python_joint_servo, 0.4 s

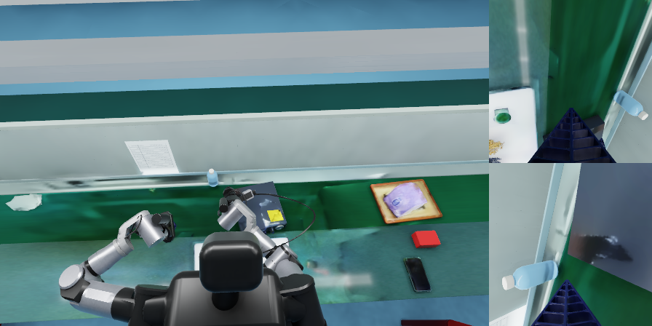R joints -47 -4 30 -76 7 67 28, 562 -11 116, 72 -1 -69, -66 -31 -68, 0. L joints -28 72 -22 -130 58 78 -63, 379 241 190, 39 -7 -92, 91 15 38, 0. Camera -139 -49 1429, 56 -2 -83, -5 -100 0
right.servo_j([-0.818, -0.075, 0.530, -1.331, 0.121, 1.177, 0.491])
right.gripper.move(0.000)
left.servo_j([-0.486, 1.248, -0.390, -2.271, 1.020, 1.370, -1.095])
left.gripper.move(0.000)

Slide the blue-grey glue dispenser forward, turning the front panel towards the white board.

right.servo_j([-0.861, -0.056, 0.571, -1.231, 0.115, 1.138, 0.655])
left.servo_j([-0.485, 1.248, -0.390, -2.271, 1.023, 1.369, -1.095])
